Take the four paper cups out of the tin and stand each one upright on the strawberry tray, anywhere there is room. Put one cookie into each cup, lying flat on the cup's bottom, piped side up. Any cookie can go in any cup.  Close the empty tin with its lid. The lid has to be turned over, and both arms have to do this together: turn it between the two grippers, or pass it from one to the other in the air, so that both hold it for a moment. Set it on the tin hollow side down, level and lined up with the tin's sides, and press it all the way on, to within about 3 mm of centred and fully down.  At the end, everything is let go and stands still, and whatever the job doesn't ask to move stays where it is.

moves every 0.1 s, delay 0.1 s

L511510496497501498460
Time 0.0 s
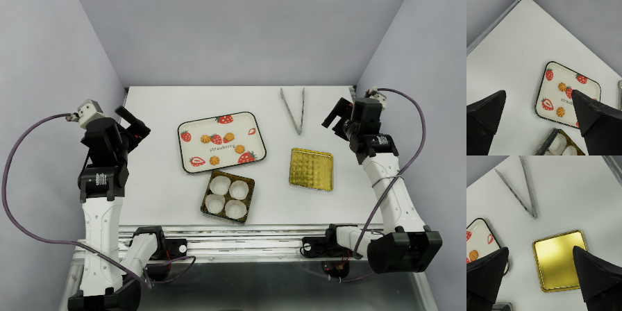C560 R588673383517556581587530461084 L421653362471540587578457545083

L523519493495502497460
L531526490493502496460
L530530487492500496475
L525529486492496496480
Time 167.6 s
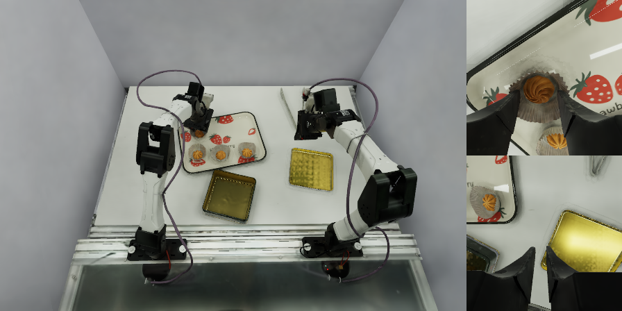C560 R558697387474582551596521517015 L462731418510593536596501471045

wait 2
R498508489501507496512 L500500499500500500495
R497516478502514493511 L500499499500500500495
R497527470501519490508 L500500499
R496527471502522490500
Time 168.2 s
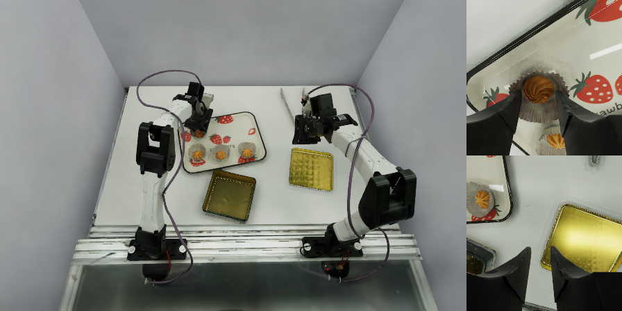C560 R558703382479584550598517512026 L462731418510593536596501471041

R501519485504521491500
R505520490504521491500 L501485500501500499500
R506521491503520491500 L501469501503500499500
R505524488502520491500 L501454502505500499500
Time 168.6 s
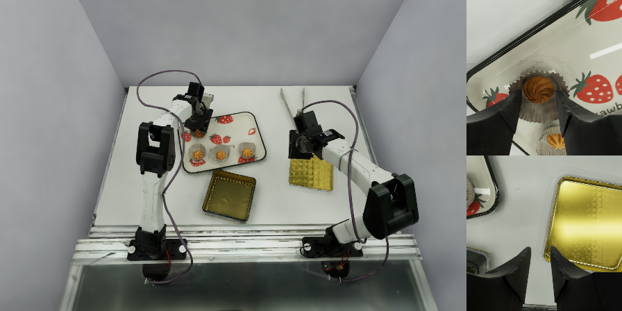C560 R556710375493586550600509499026 L462732418510593536596501471041

R504519490502516492500 L501450504506500498500
R505512496502513494500 L502437507510500497500
R507506501502509496500 L502428506512500497500
R507505502502506497500 L502423504513500497500
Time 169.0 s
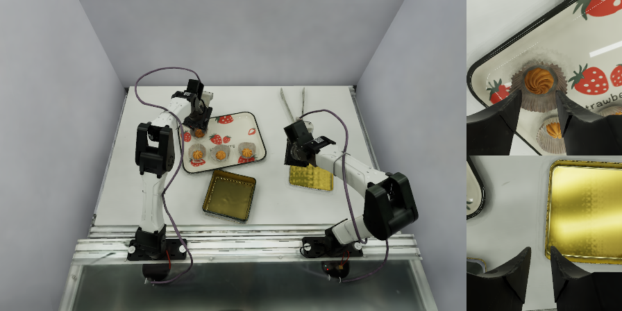C560 R555716371505586550599503486026 L462726417510593536596501471041

R506504501501504497500 L502430505512500497500
R506505500501504497500 L501436504512500497500
R506504500501503497500 L501445502511500497500
R505504500500503497500 L501451501510500498500
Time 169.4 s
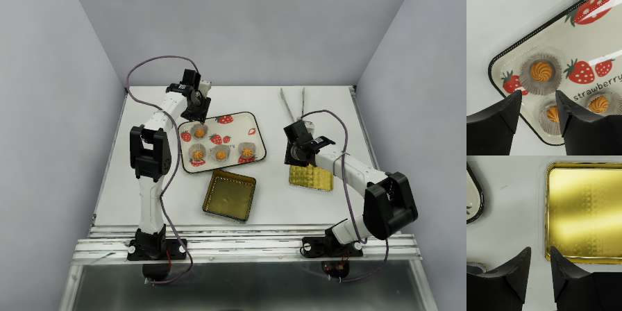C560 R556716371507586551599502483026 L462712418512589543596501471041

R503503500 L501453501509500498500
L501456502509500498500
L501458502509499498500
L501459502509500498500
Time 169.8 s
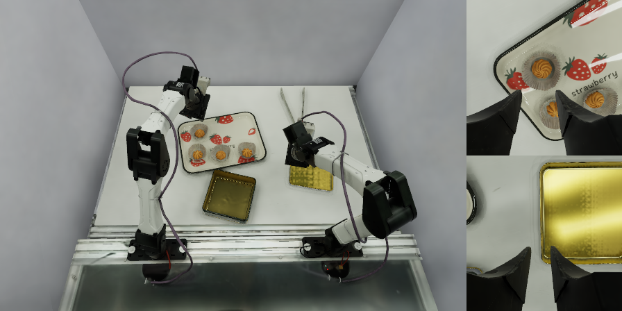C560 R557717371510585551598500481026 L461707418512588546596501471041

R498499500 L501458503509499498500
L500458503509499498500
L500459503510499497500
L500461503509499498500
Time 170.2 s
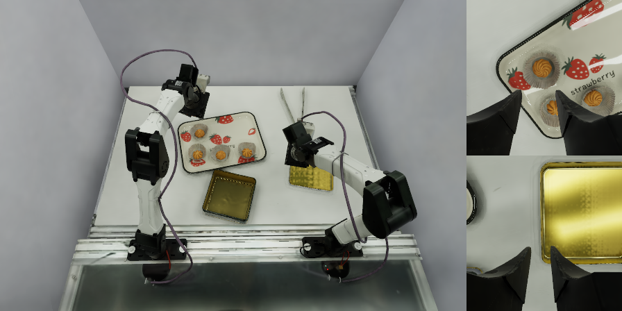C560 R557717371510585551598500481026 L461705418513587547596502471041

L501463503509500498500
L501468502508500498500
L501471503507500498500
L501471503507500498500
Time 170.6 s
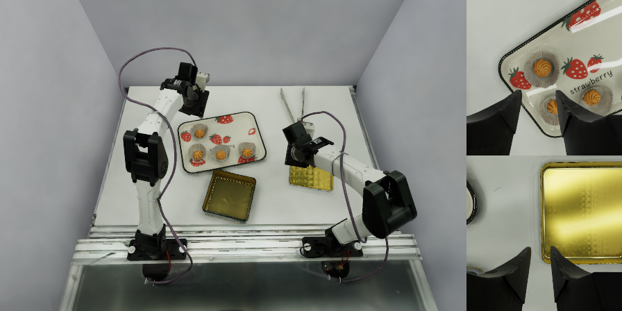C560 R557717371510585551598500481026 L461702418513586549596502472041

L502471503507500498500
L501473503507500498500
L501478503505500499500
L500488502503499499500
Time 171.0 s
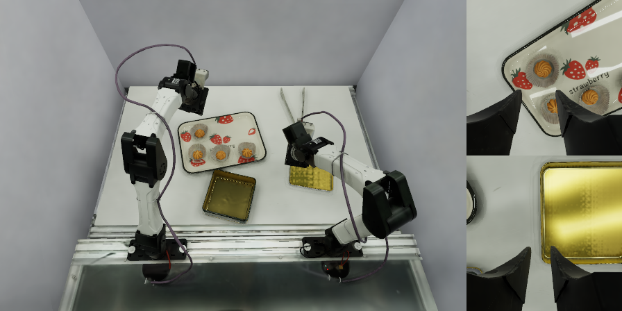C560 R557717371510585551598500481026 L461698418514584552596502472041

hold
L499508499
L500509498
L500509498
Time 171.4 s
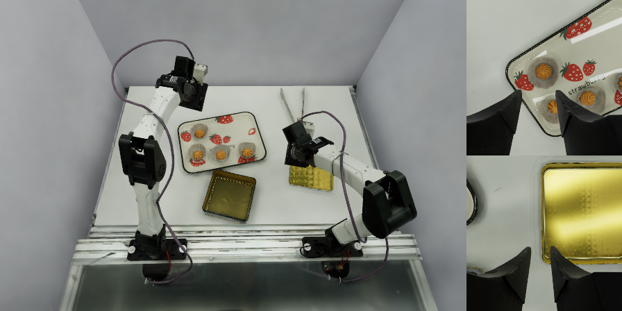C560 R557717371510585551598500481026 L462693419515582556596502472041

L500509499
L499509499
L499509499
L500509499
L500508499
L500506500
L500505500
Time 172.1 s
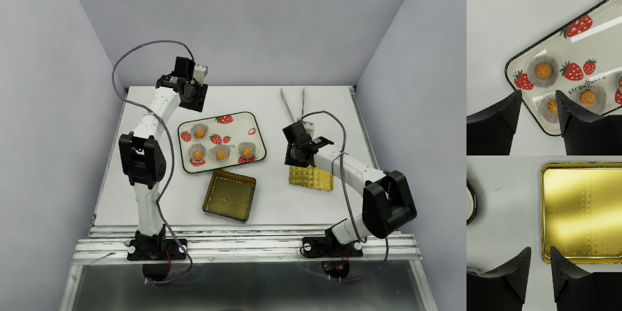C560 R557717371510585551598500481026 L461693419514582555596502472041

L500504500
L500504500
L500504501
L500503501
L500503501
L500503501
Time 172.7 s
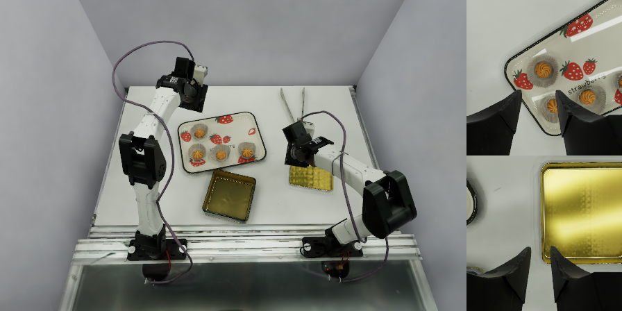C560 R557717371510585551598500481026 L461694418514582555596502472041

hold
hold
hold
hold
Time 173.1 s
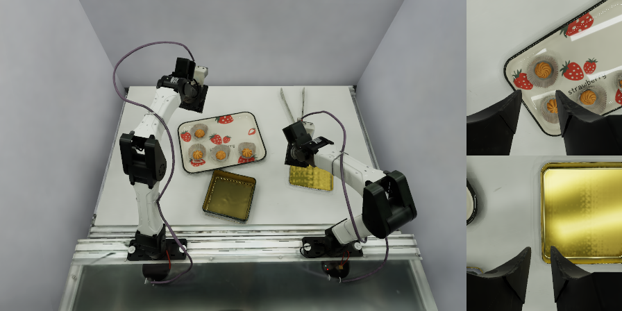C560 R557717371510585551598500481026 L462695419514583554596502472041

R501513505
R501524509
R502528511
R502530509
R504526508
R503522508
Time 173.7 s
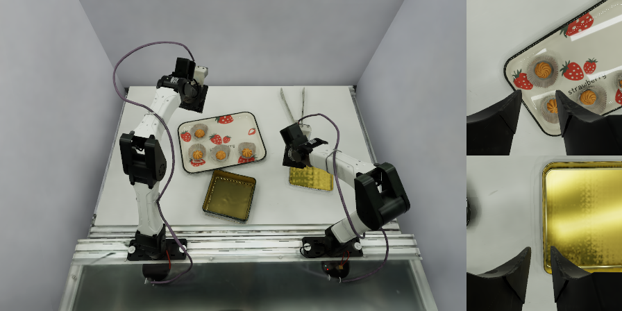C560 R557724373511586550598499480026 L462695419514583554596502472041

R503519507
R503517505
R503515504
R504515502
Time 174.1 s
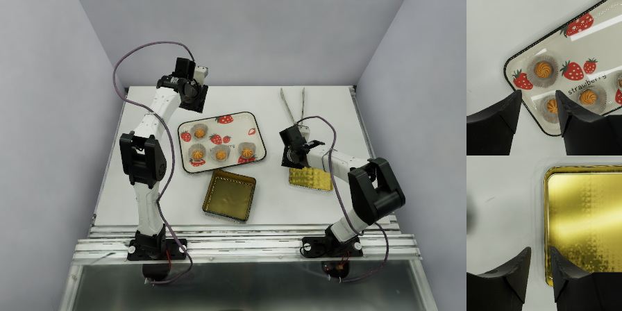C560 R556728375510586551598500480026 L462695419514583554596502472041

R504515501
R505515501
R505514501
R505512500
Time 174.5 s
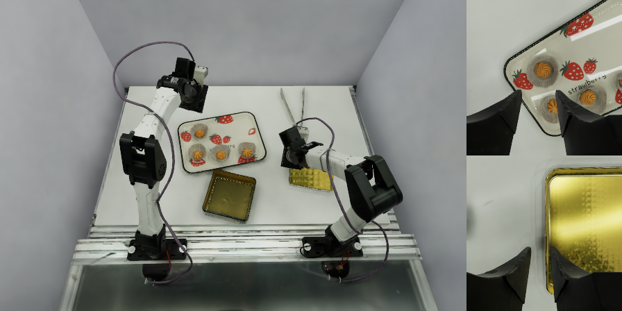C560 R556731377510585551598500480026 L462695419514583554596502472041

R504509499
R504507498
R504507498
R505507497
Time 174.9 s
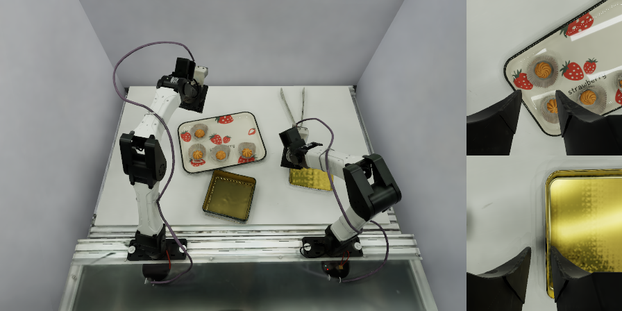C560 R556732377510585552598501480026 L462695419514583554596502472041

R505507497
R504506497
R502503498
hold
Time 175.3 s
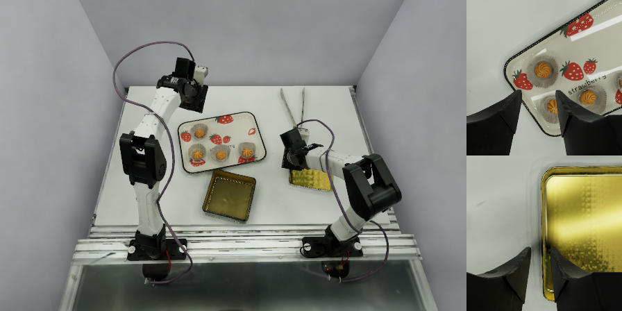C560 R558733376510585551598500481026 L462695419514583554596502472041

hold
hold
hold
R500500500500501500474 L500500500500500500509
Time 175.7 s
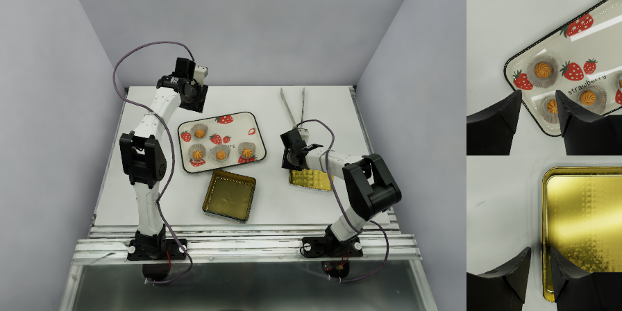C560 R557734376510585551598500482026 L462695419514583554596502472041

R500500500500501500474 L500500500500500500509
R500500500500501500485 L500500500500500500507
L500500500
hold
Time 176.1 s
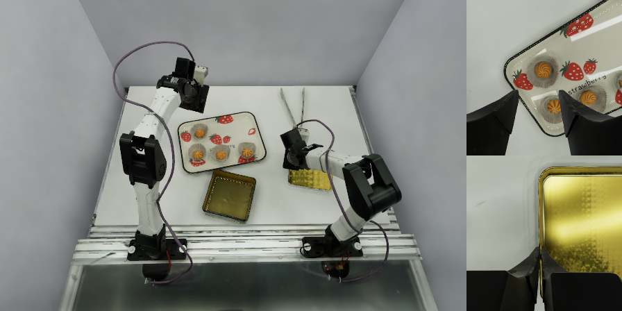C560 R557734376510585551598500482002 L462695419514583554596502472049

hold
R499476501503501501499 L510483487504500500500
R498452503505501503499 L519465475508500499500
R493434501506502509499 L527448463511500498500
R492438505508502509499 L523440471513500497500
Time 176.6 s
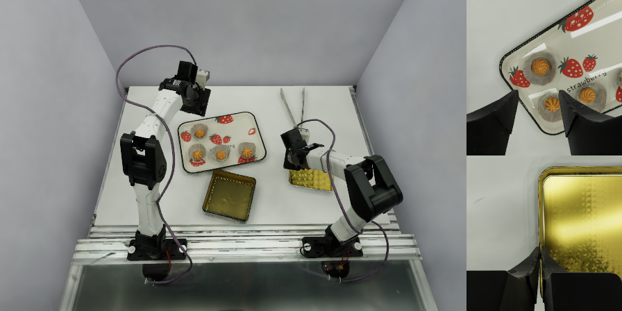C560 R558730376510586551598500481002 L464697415514584552596502471049

R489437502507502514499 L521428472517498496500
R489455496503503515499 L512438473515496496500
R487462493501503517499 L510450469513495497500
R484462495502503519499 L511453467512496497500
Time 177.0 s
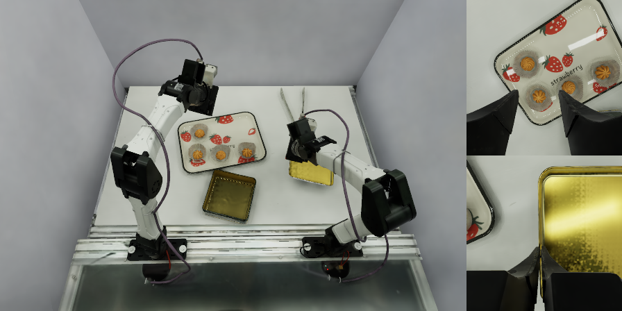C560 R555715377501583556597513479002 L472680406517576562595503470049

R486468497503502515499 L508462477510497498500
R485467499503502516499 L505460477511496496500
R483466499504502517499 L502461474511495496500
R482462500504502520499 L503459467511496495500
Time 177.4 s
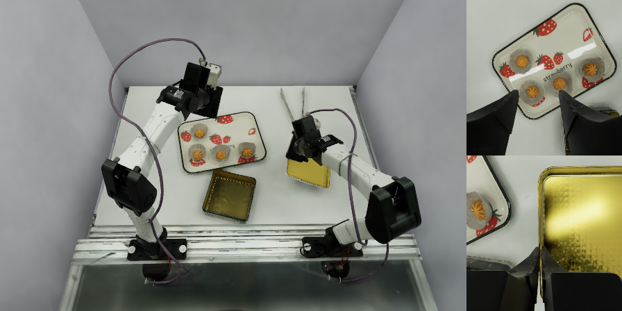C560 R552711375493583555594523477002 L476673399518572567595504470049

R485465501505502516499 L504460474511497495500
R484463502506502517499 L502458473512497494500
R483463501505502518499 L499462471511495494500
R481460501505503520499 L500463465511496494500
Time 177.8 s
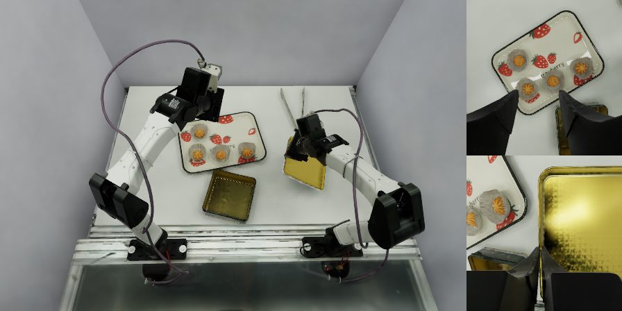C560 R549706374483582555590536474002 L478664391520565573596503471049

R485464502505502516499 L500467472509496494500
R483462502506502517499 L496465471510496493500
R482461502506502518499 L493467470510495492500
R481457502506503520499 L493468463511496491500
